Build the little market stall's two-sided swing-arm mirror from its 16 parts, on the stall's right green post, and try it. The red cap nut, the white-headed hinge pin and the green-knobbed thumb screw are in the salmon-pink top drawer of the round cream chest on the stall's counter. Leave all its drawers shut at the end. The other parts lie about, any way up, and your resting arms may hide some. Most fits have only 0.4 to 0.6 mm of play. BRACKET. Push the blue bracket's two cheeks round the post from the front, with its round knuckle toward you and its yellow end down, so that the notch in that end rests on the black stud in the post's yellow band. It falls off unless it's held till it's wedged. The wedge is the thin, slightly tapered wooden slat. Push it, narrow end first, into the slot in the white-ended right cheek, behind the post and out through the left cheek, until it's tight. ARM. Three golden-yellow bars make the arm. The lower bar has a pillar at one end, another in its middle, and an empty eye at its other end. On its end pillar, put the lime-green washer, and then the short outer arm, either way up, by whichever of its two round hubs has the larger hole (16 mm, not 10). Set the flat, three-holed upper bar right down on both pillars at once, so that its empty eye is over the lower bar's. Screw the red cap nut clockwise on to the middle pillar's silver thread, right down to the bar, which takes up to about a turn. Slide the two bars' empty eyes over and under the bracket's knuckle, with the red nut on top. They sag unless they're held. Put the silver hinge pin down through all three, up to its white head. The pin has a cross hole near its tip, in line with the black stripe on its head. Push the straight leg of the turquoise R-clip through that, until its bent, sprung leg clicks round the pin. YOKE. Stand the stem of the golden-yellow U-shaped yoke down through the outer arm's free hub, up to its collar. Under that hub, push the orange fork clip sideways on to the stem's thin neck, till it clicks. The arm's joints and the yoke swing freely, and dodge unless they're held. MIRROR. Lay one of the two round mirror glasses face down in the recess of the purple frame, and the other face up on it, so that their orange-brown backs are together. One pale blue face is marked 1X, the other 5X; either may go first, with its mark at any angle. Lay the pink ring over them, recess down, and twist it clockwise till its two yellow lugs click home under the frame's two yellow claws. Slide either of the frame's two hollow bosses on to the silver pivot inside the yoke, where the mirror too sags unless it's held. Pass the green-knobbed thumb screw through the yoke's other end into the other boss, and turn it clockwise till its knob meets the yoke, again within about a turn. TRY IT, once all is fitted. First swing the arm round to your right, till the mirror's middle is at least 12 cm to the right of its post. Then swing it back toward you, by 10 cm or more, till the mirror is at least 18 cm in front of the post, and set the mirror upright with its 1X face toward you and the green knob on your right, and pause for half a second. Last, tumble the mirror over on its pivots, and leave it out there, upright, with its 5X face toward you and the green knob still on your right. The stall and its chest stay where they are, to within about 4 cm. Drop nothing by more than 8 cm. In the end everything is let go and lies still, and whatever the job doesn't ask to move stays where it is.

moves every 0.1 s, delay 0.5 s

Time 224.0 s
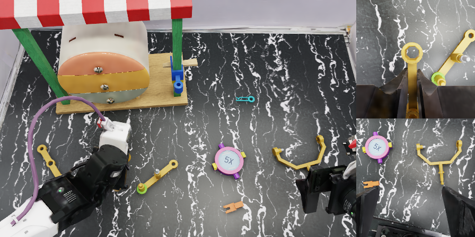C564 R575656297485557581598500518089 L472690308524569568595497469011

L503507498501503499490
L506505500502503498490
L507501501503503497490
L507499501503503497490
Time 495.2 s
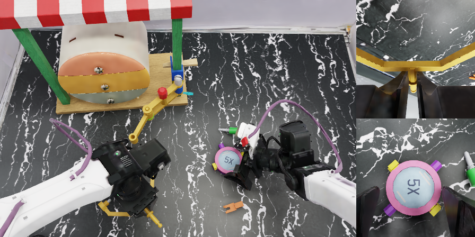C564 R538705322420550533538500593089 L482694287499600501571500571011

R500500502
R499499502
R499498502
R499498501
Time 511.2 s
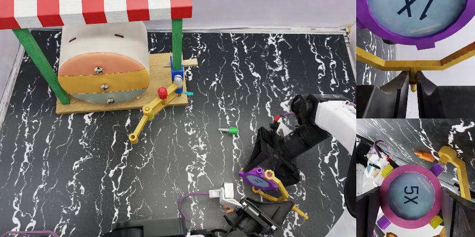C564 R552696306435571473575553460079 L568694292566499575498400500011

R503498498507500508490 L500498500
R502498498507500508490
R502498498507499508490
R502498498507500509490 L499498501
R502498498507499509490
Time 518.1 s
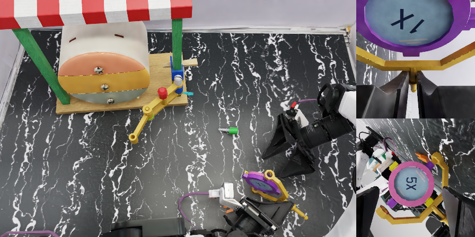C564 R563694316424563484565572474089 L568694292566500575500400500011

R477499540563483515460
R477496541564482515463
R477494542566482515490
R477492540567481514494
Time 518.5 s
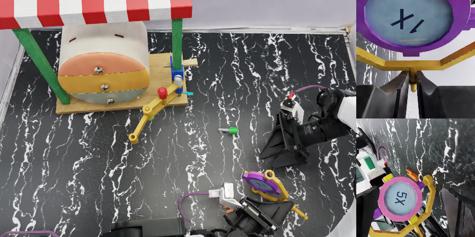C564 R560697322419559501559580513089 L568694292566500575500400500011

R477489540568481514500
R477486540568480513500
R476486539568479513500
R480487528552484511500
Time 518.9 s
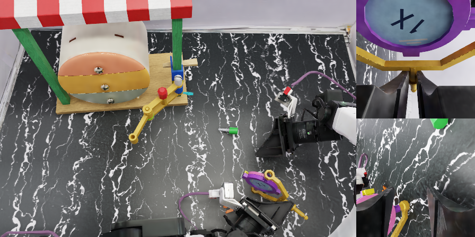C564 R556702330413547515547567557042 L568694292566500575500400500011

R484490516535488508500
R489488506521492506500
R490487504514494505500
R491489501510495505500
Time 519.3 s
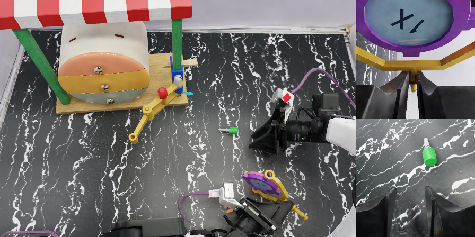C564 R552702340408530523532528591041 L568694292566500575500400500011

R491490500508495504500
R492493498506496503500
R494495497503497502500
R498497499
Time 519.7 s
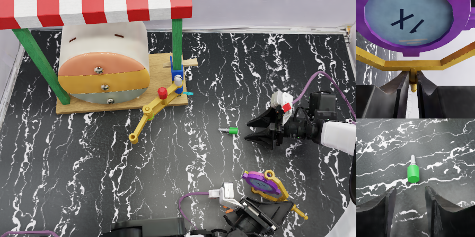C564 R551702344405523523525506597041 L568694292566500575500400500011

R500498500
hold
hold
hold
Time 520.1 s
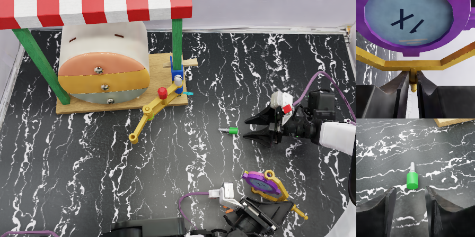C564 R549701344404519521522502598041 L568694292566500575500400500011

R495506503
R490512504
R490513504
R491516504
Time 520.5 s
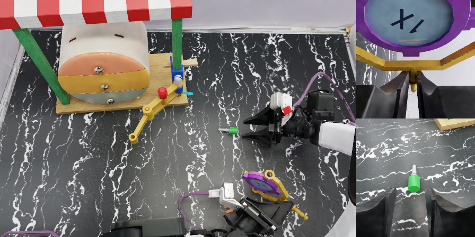C564 R548700344404517520520500598041 L568694292566500575500400500011

R495515505497503499500
R495515506497503498500
R494516505497503498500
R494516506497503498500
R495516506497504498500
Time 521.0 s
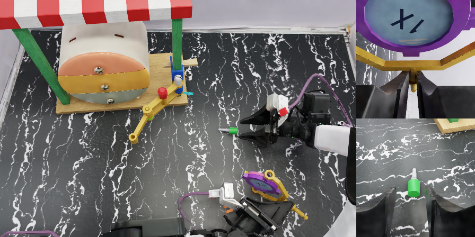C564 R545702344403516518518498598041 L568694292566500575500400500011

R496516505497504497500
R496516506497504497500
R496515506497504497500
R497516505497504498500
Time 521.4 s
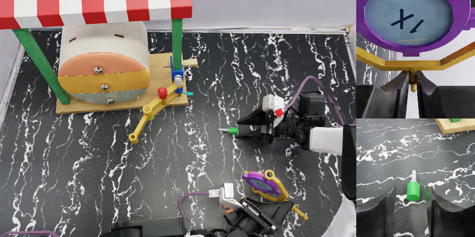C564 R543704345403515518518498598041 L568694292566500575500400500011

R499514504496504498500
R500512504497504498500
R501509504497504497500
R501508504497504497500
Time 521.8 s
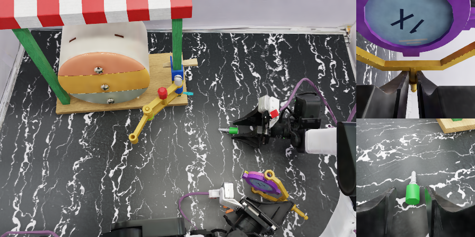C564 R541706346403516518518498598041 L568694292566500575499400500011

R501509503496504497500
R501509503496504498500
R501508502497503498500
R501506501497502499500
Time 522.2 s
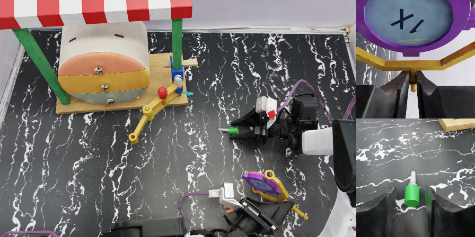C564 R541707346403515518518498598041 L568694292566500575499400500011

R501504500
hold
hold
hold
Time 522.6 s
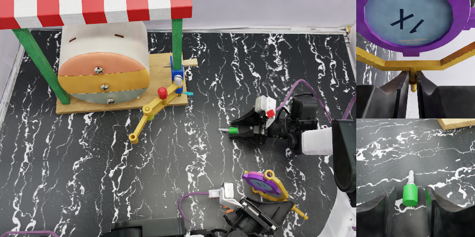C564 R541708346403517520520499598041 L568694292566500575499400500011

hold
hold
R500500500500500500460
R500499500500500500460
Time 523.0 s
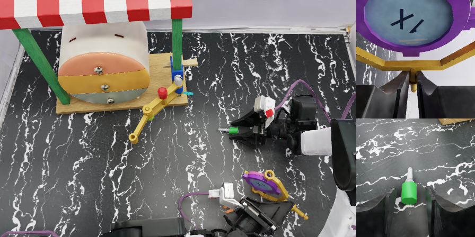C564 R541709347404518521521501598041 L568694292566500575499400500011

R500499500500500500473
R500500500501500500482
R500499500501500500482
R500499500501500500482
hold
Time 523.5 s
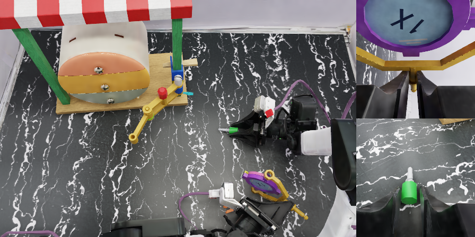C564 R541709347404518521522501598019 L568694292566500575499400500011

hold
hold
hold
R500486499
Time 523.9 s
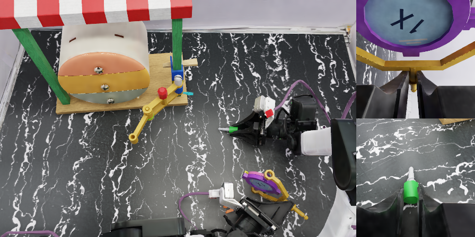C564 R541709347404518521522500598019 L568694292566500575499400500011

R501472499
R505455487501500494490
R509441478502500488490
R514435466503499482490
R517440457502499477490
R519449450499498474490
R521455444497498472490
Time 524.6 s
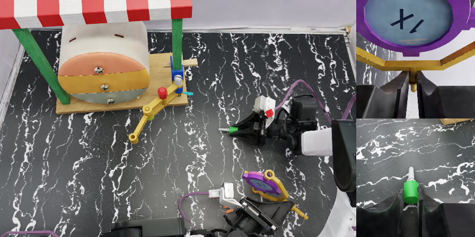C564 R541706345404519521522502598019 L568694292566499575499400500011

R518464448496496474490
R516471454496496477490
R515477460496495480490
R515479463496495481490
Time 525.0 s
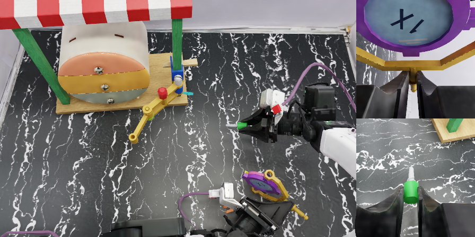C564 R544684337409534523521490597019 L568694292566499575499400500011

R513476467499494481490
R511474470502493481490
R510474471503493481490
R511475471503493481490
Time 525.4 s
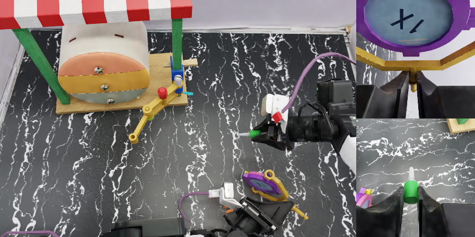C564 R548673325418553520516488598019 L568694292566499575499400500011

R511480475503492480490
R510484479503491480490
R509488482503491480490
R510490484503491480490
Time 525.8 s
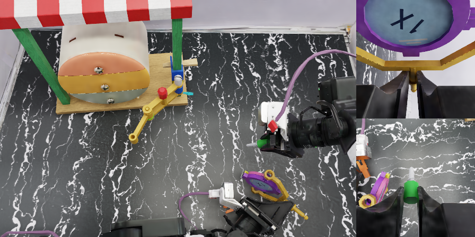C564 R550667318427567515508486599019 L568694292566499575499400500011

R510490484505488475490
R511489483506485471490
R511489483507482468490
R514491484507482466490
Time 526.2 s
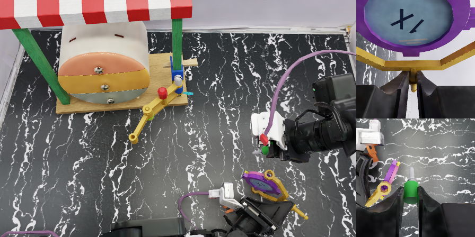C564 R550663312439578511497484599019 L568694292566499575499400500011

R517493486506482466490
R518493487506482466490
R518497491503486472490
R517501494500491477490
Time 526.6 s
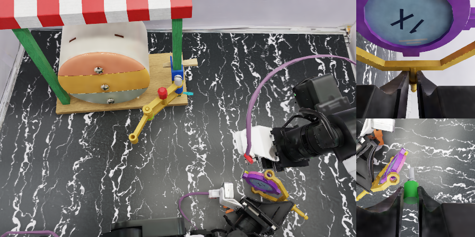C564 R549660307457590507478482596019 L568694292566499575499400500011

R516503498498496485490
R513504500497498489490
R510503499497499493490
R509504498497498494490
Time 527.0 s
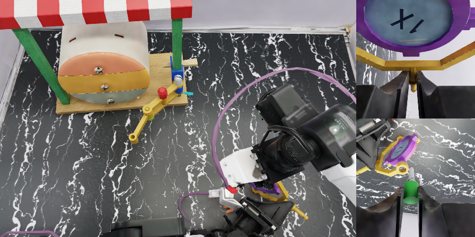C564 R549660303483598505455488589019 L568694292566499575499400500011

R508503497497498495490
R508502497497498496490
R508501497498499496490
R508500497498499496490
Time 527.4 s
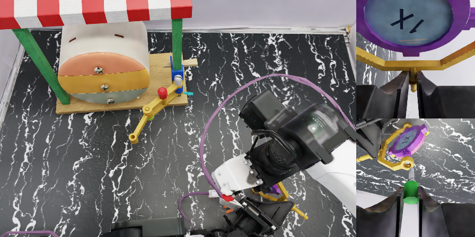C564 R551663303493600503453494588019 L568694292566499575499400500011

R508500497498499496490
R508500497498499496490
R507499497498499497490
R505499497
